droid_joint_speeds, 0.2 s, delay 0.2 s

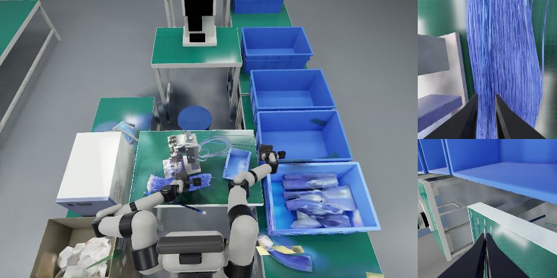R joints -45 -13 94 -55 18 47 7, 599 -393 68, 79 -6 -60, -60 9 -80, 1. L joints -23 51 -60 -129 -20 49 -29, 405 57 47, 44 -30 -85, -89 -5 -45, 17. Camera -90 -46 1288, 53 -2 -85, -3 -100 0

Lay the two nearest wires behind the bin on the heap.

[0.00, 0.00, 0.00, 0.00, 0.00, 0.00, 0.00, 1.00, -0.01, 0.00, 0.00, -0.01, 0.00, 0.01, -0.01, 0.79]
